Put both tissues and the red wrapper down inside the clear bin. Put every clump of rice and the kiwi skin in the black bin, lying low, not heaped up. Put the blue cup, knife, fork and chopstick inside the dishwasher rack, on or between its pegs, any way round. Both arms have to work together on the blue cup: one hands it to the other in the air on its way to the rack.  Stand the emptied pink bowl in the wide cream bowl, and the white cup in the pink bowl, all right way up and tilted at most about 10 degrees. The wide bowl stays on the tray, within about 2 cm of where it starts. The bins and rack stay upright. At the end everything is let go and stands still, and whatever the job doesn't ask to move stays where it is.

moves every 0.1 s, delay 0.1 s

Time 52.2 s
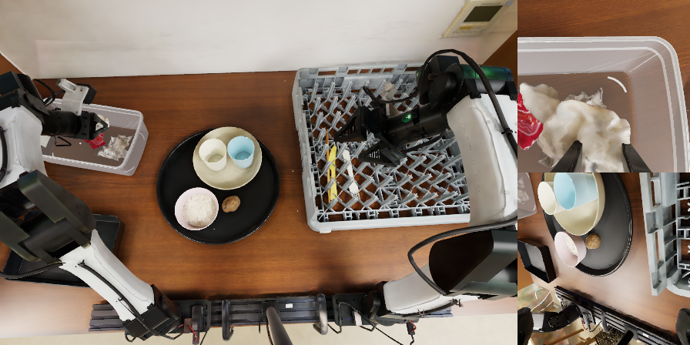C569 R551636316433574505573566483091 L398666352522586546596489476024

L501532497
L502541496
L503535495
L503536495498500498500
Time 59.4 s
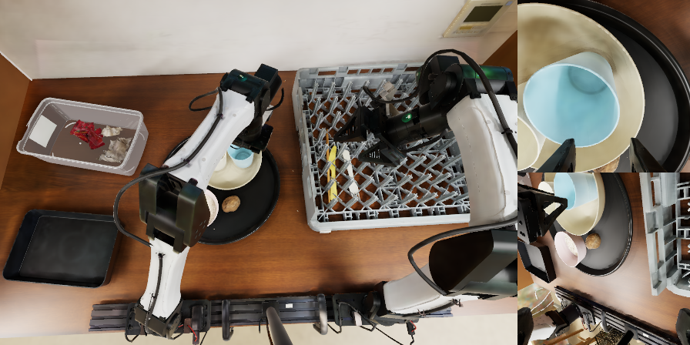C569 R551636316433574505573566483091 L497669334495600505593506463035

L503498498
L503496499503500502500
L503496499503500501500
L502495500
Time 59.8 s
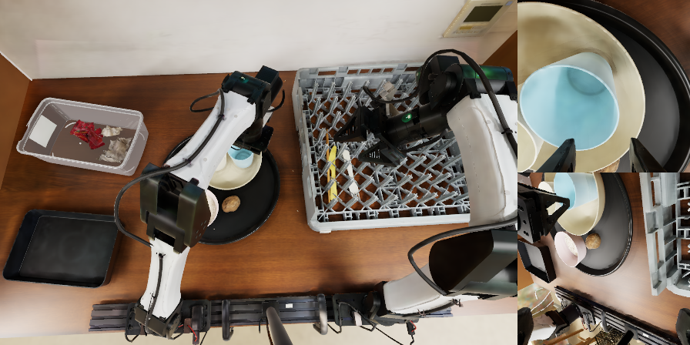C569 R551636316433574505573566483091 L497670334495600505593507463035

L501494500
L501493500
L501493500
L501493500
L501493500
L501493500
L501493500
L501493500
L501493500
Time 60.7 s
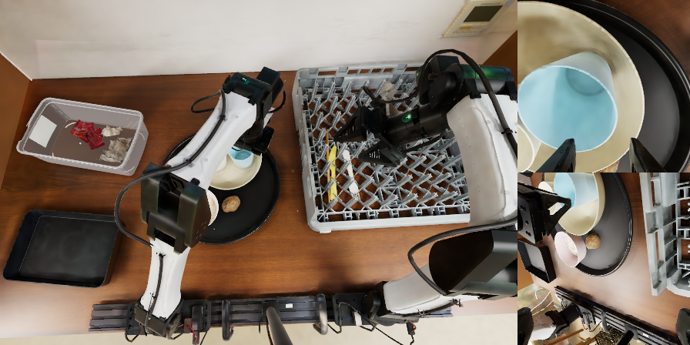C569 R551636316433574505573566483091 L497670334494600505593507463035

L501493500
L501492500
L500492501
L501492501
L501492501
L501492501
L501492501
L501492501
L502501502
L504510502502501500500
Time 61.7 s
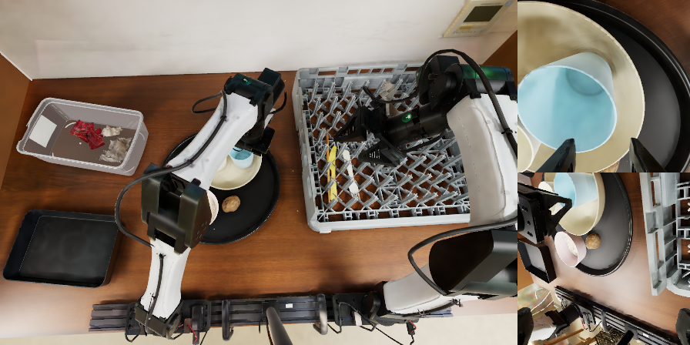C569 R551636316433574505573566483091 L498670334494600507593508463035

L503522500
L502529499
L500529498
L498528498
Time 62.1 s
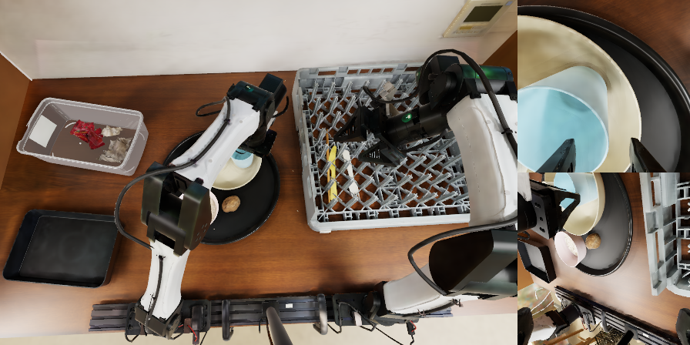C569 R551636316433574505573566483091 L500675335495599510592509462035

L497522497497501501500
L497515497497501501500
L498510498497501501466
L498509498497501501466
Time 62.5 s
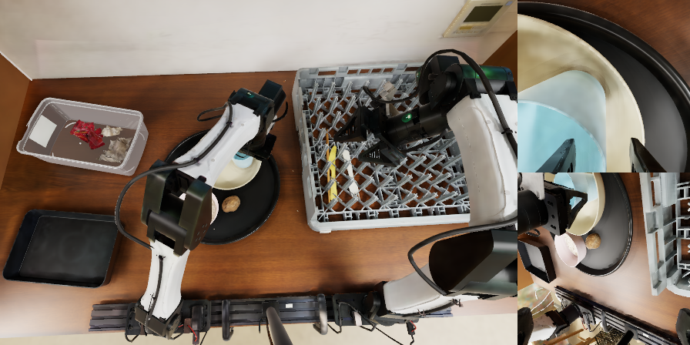C569 R551636316433574505573566483091 L499679335495599510592509462024

L498509499497501501489
L498509499
L498509499
L498509499
L498509499
L498509499
L502499503
L506490507
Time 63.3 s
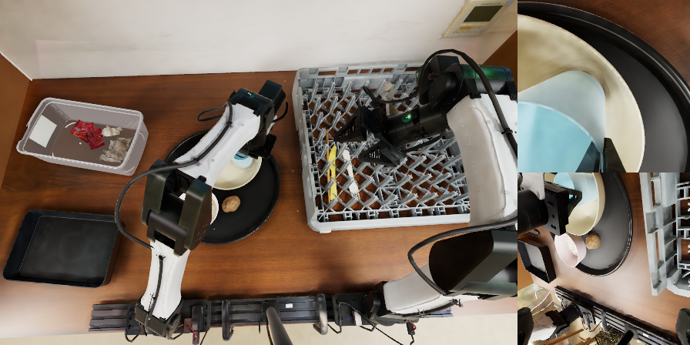C569 R551636316433574505573566483091 L499679335494599509592509462004

L508476510
L510465509
L510469507
L511472501504500492497
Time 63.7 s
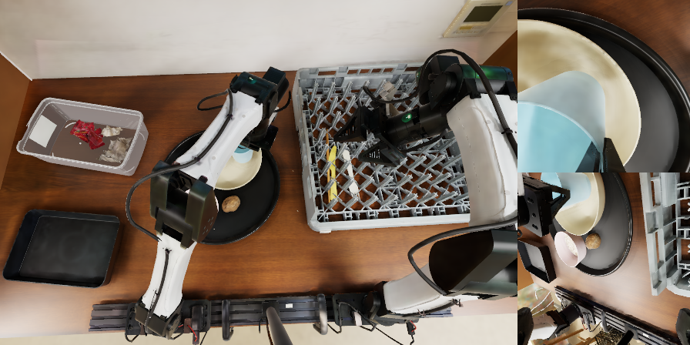C569 R551636316433574505573566483091 L500670337493599507592509462004

L509475494504499486497
L505473485504499481497
L504461483507498475497
L500458483508498473497
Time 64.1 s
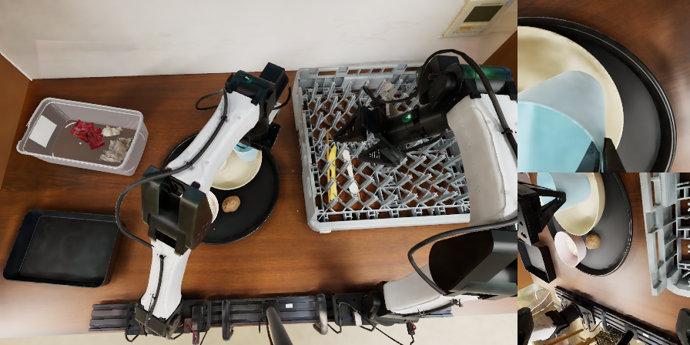C569 R551636316433574505573566483091 L503666335504599511592500462004

L498464482506498472497
L500473481504499473497
L502478479503499473497
L503478478504500472497
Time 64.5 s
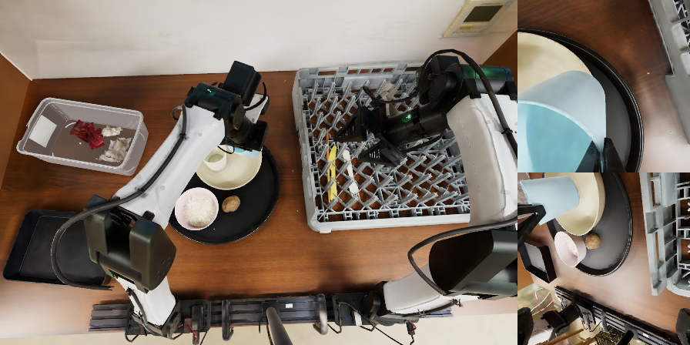C569 R551636316433574505573566483091 L501656331529593521591479464004

L503475478504499471497
L502472478504499471497
L503473478504500471497
L503474478504500471497
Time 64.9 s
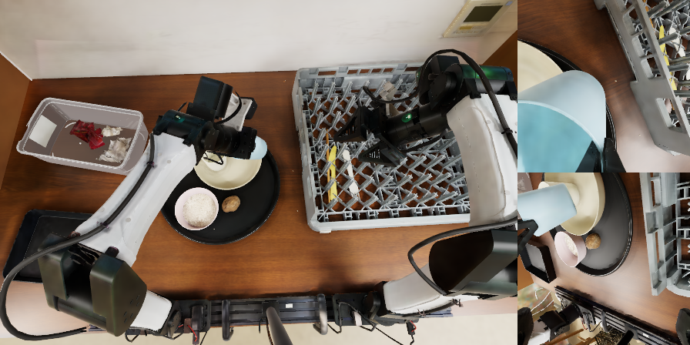C569 R551636316433574505573566483091 L500651327552580529584459463004

L503474477503500471497
R494499501497501502500 L503474476502501471497
R488498502495502505500 L503474476502501471497
R478495503492504510500 L502475475502502471497
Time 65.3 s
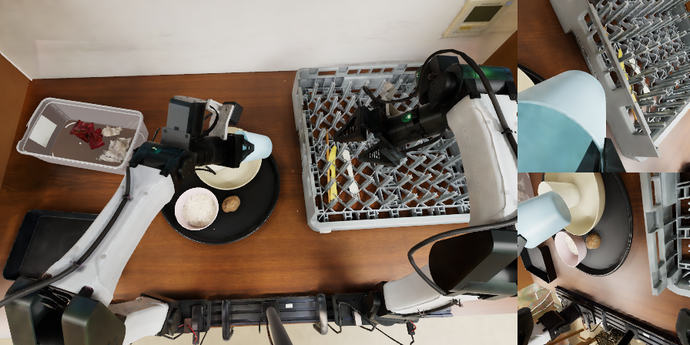C569 R551636316433574504572567482091 L500645322571560537571441461004

R470493505489506514500 L501476474502502471497
R465491506487507516500 L501477474501502471497
R463490507486508518500 L500478473500502471497
R463490508485509518500 L499480473498503472497
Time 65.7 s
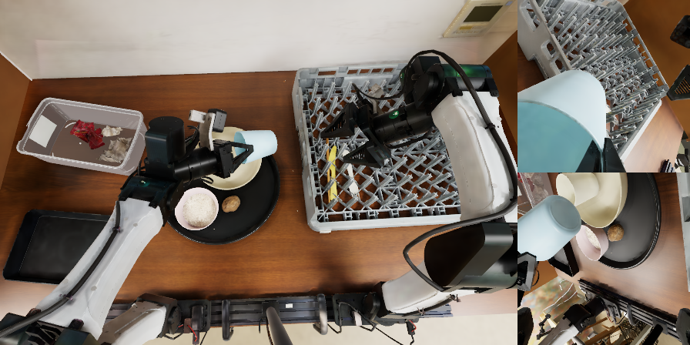C569 R542634317425566500563572472091 L500638318584533543552428454004

R466490506485509518500 L499484474496503475497
R474494502485507514500 L499490479493503481497
R478498500485506512500 L499493482493503484497
R481499501487505511500 L497492485496502485497
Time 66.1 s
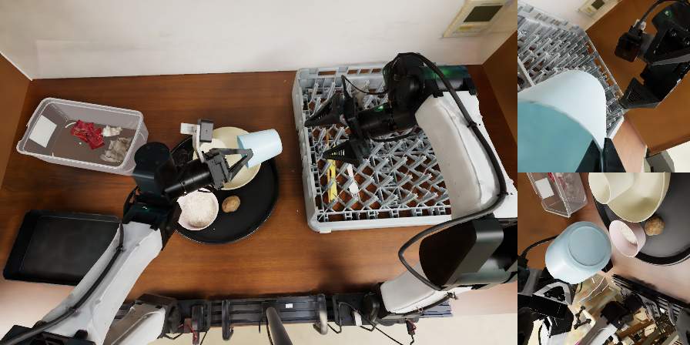C569 R532631319416553500549578461091 L499632313589510544534420450004

R482500500488504510500 L497493486497502487497
R485500499489504509500 L497496488495502489497
R487500499491503507500 L497497491495502491497
R488499498491503506500 L497497492496501491497
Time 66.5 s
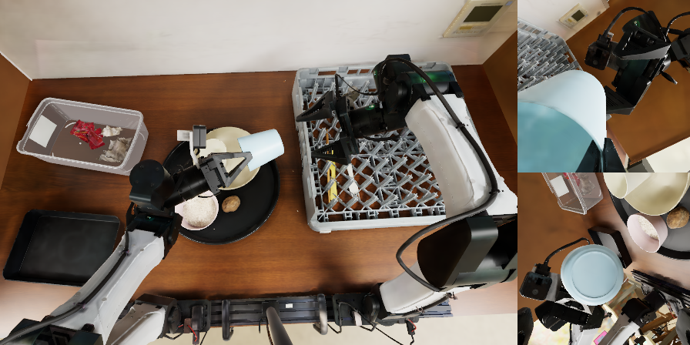C569 R527631321411546500540578453091 L499629310590498544523417449004

R489497498493502506500 L497498492497501492497
R489497497493502506500 L497501493497501492497
R491497497494502505500 L498503496496501493497
R494497496496501504500 L498506498495500495497
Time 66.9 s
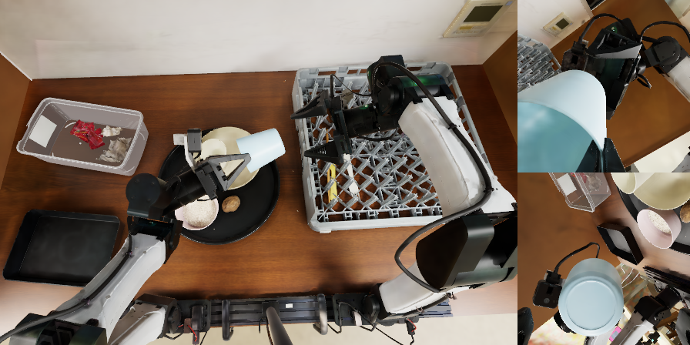C569 R524631322409541500535578448091 L498626308590488543515417446004

R496497495497501502500 L499506499495500498497
R498497495 L499505499496500499497
R498497495 L499504499
R498496495 L499504500
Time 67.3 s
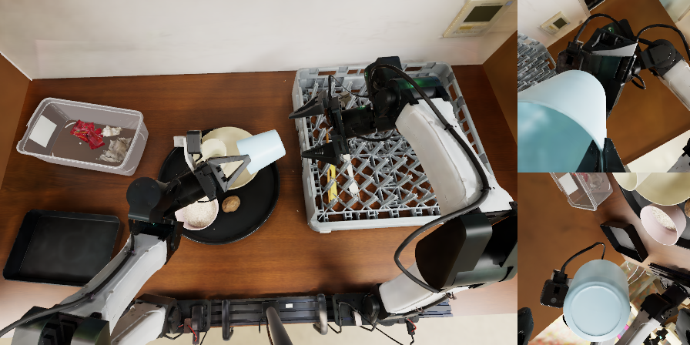C569 R523631322408540499533576444091 L498626307590487543512415448004

R499496495 L499504500
R499496495 L498504500
R499496495 L498504500
R499496495 L499504499
R499496495 L499504499
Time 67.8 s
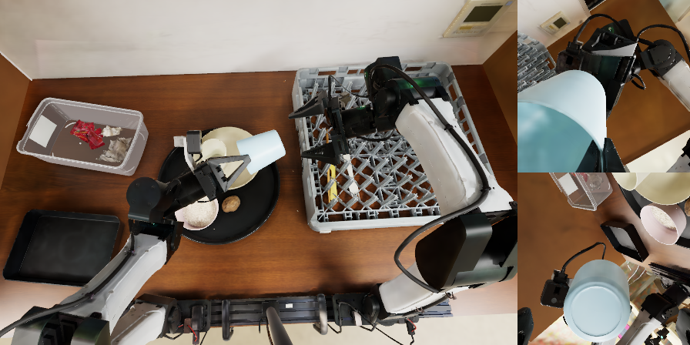C569 R523631322408540499533576444091 L498626307590487543512415449004

R499495496 L499504499
R499496497 L499504499
R499497499 L499504500
L499503500
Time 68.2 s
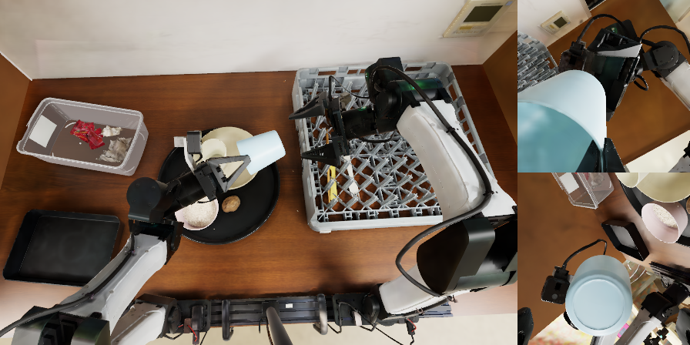C569 R523630321408539500533576444091 L498627307590487543512415449004

hold
hold
hold
hold
hold
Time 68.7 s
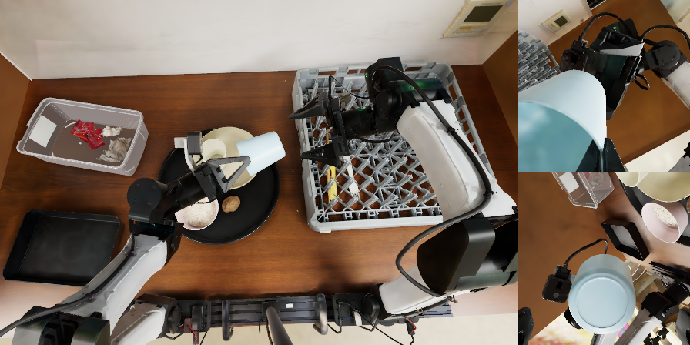C569 R523630321408539500533576444091 L498627307590488543512414450004

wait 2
R490501496
R481502492
R473504485498500499500
R472505484495501498500
R476508487494502497500
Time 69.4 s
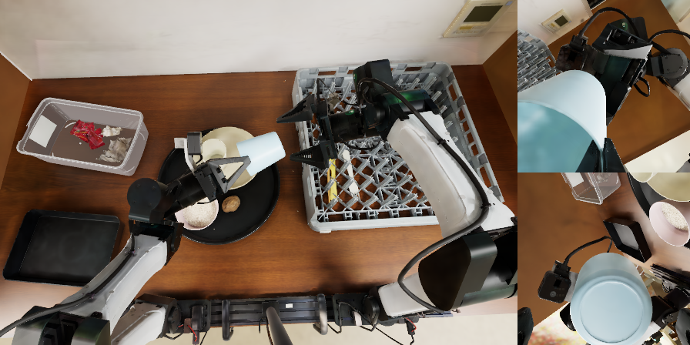C569 R516630318407537499533581451091 L498627307590488543512414450004

R479511490493503496500
R489511495493504496500
R497509499494504496500
R502506502496504497500
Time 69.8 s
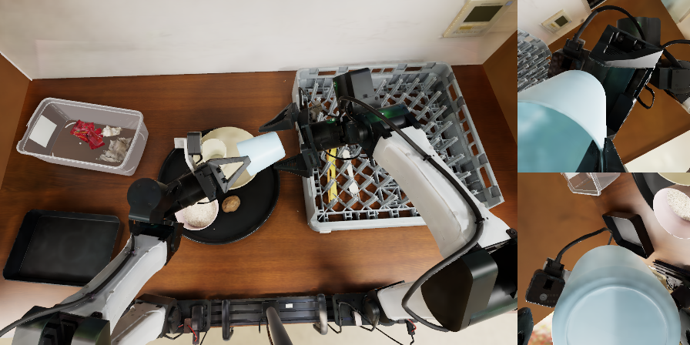C569 R508631314407538498533579448091 L498627307589488543512414450004

R503505503498503497500
R503505503499502497460
R502505503500502497460
R502505503500502497474
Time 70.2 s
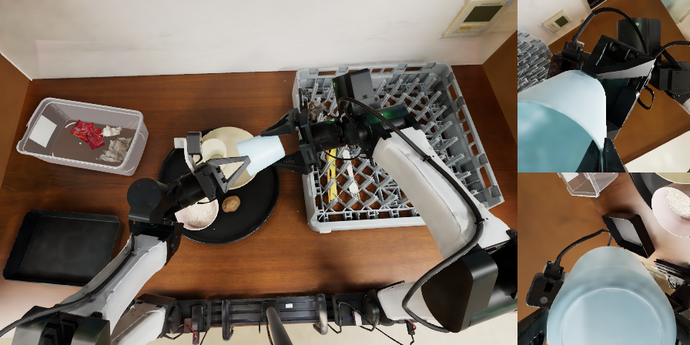C569 R508631315408538498533577446067 L498627307589488543512414450004

R502504503500502498481
R502504503500502498481
R502504503500502498481
R502503502
R502503502
R502503502 L500500499500501500523
R502503503 L500500499500501500523
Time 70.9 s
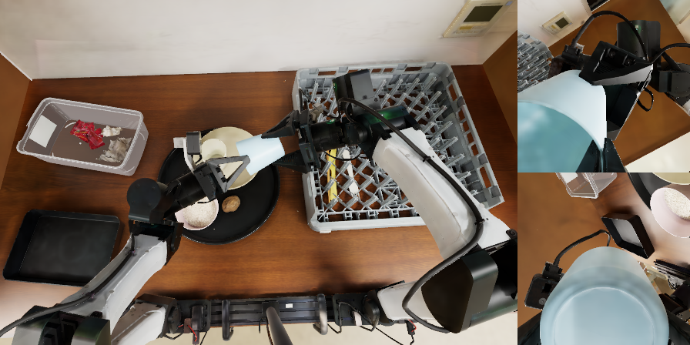C569 R508632315408538498533577445063 L498627307589487544512414450007

R502503503 L500500500500500500515
R502503502
R502503502
R502503502
R502503502
R502503502
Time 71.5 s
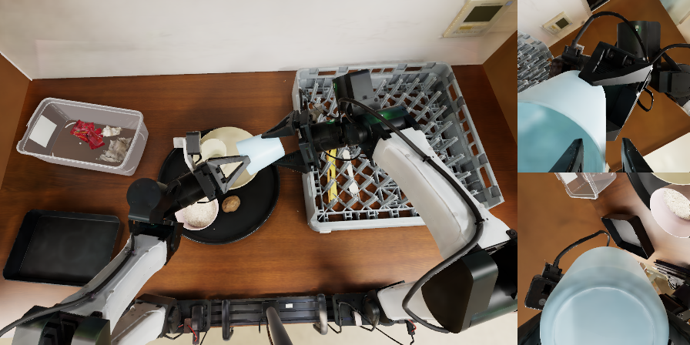C569 R508632315408539499533577445063 L498627307589487544512414450025

R502502502 L492501495
R501501502 L483503491
R509498504 L472503484
R517496507 L468499478502502501500
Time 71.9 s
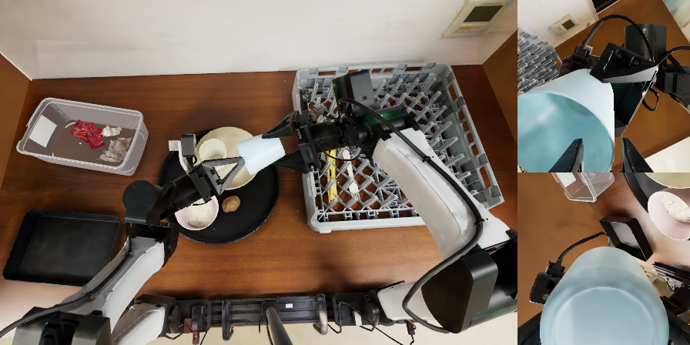C569 R509633315408540499534576445063 L494630307588489546514413452025

R517494508 L476498478502503502500
R523486516506501495490 L480501479501502507500
R528483517506502490490 L479505481499500512500
R535486522509503484490 L476506482503498518507
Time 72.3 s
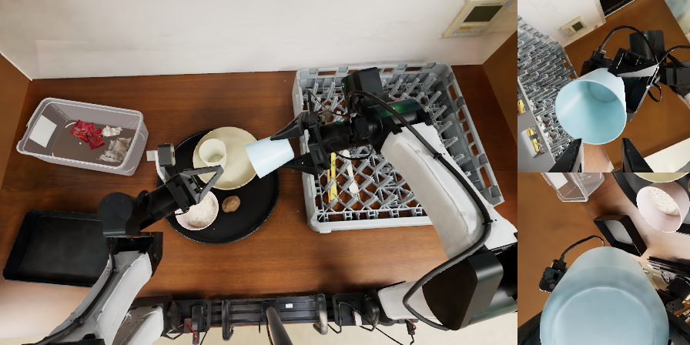C569 R514630313410544498537571441063 L483632303587494550517410460025

R539493524511504479490 L477500483511498523507
R543502523510505476490 L476493488518498527500
R547506522509505474490 L475491492522499530500
R551510521507505474490 L474494496523499532500
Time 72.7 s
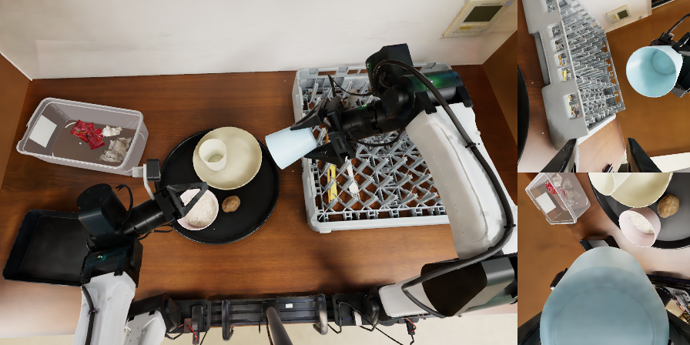C569 R525625315421561504548566443063 L474641298583518554534409478031

R553513521507505474490 L474498499522499532500
R540513518505504480490 L480495503521500526500
R540513516504504480490 L480500505516499525500
R544513514503504479490 L477505504511497525500
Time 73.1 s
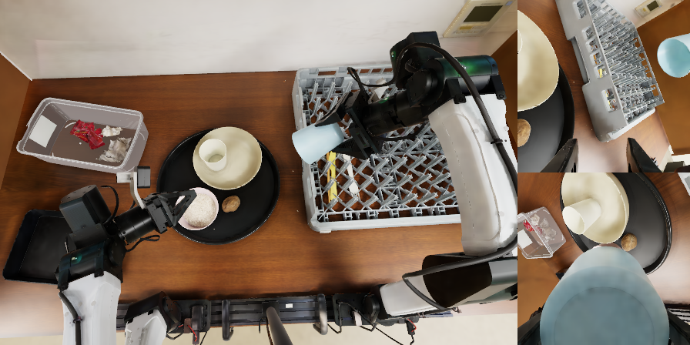C569 R538626318437576512559558443063 L467644295575532557555421471031

R540512514502504482490 L480504504508497521500
R543513514502504481490 L478506504507496522500
R546515513502504479490 L477508504506495522500
R542513512501504482490 L479506504505496520500
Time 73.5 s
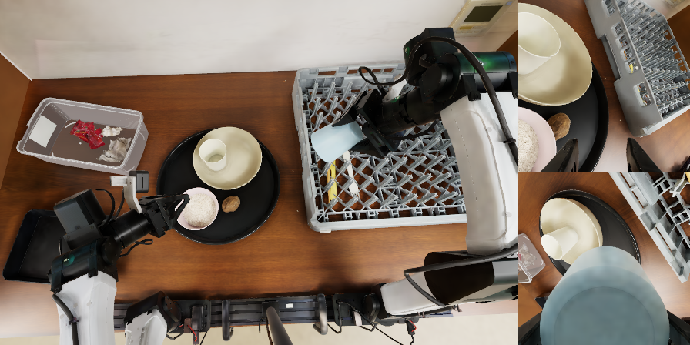C569 R549628320451586517566548442063 L461649295566544561570434473031

R545514511501504481490 L480509503504495520500
R548515511501505479490 L479512503502494521500
R544514510501504481490 L481511502502495518500
R546517510501505480490 L481517502501494519500
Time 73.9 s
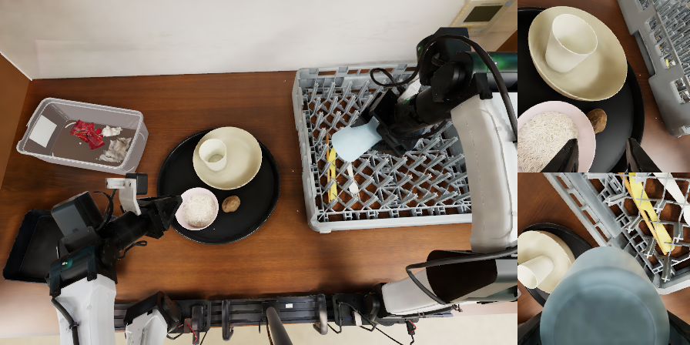C569 R560631322468592520571538440063 L456653295553554565582448476031

R549520509501505479490 L482521502500494520500
R545519505500505481490 L484518501500494518500
R547517503500505480490 L486520502499494518500
R549515503501505479490 L487522503499494519500
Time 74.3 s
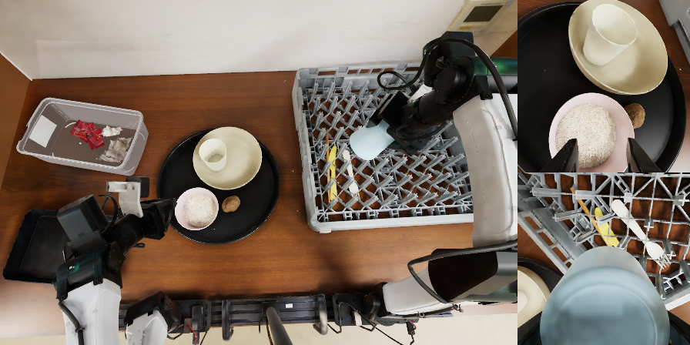C569 R571637325484596523574527438063 L451660296539563567591463483031

R545512501501505480490 L489520502498494517500
R547514500500505480490 L489524504498494513500
R549516501501505479490 L490528507500494511500
R548515500500505480490 L493529505499495508500
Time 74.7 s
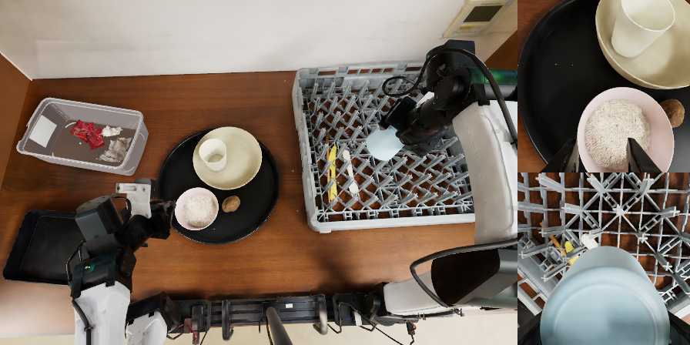C569 R582642326502596526575516435063 L448667297525568569597478487031

R545516498499504483490 L497525502497497505500
R540514498499503487490 L498516503499498503500
R537512498499503489490 L500511504
R532510497499502491490 L501509503
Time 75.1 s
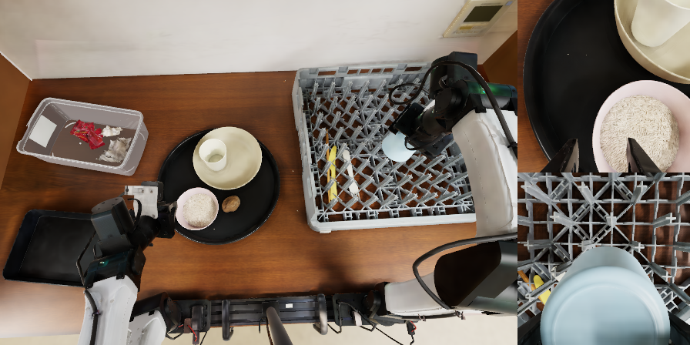C569 R593648327516595527574507433063 L446676298519571568598484490031

R527508498498502492490 L502507502
R521505497498501494490 L503504502
R518506498499501495490 L503501502
R516509497498501496490 L502499502
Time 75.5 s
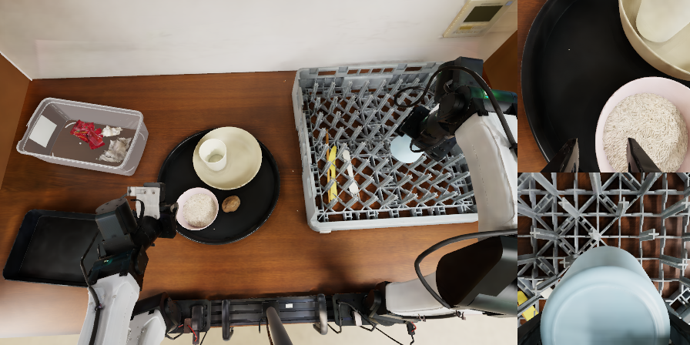C569 R598650328520594528574504432063 L446678298518571568598484490031

R515510496498502496490 L502499502
R515508497498502496490 L502499502
R515508497498502496490 L502498502
R515507497498502496490 L502498502
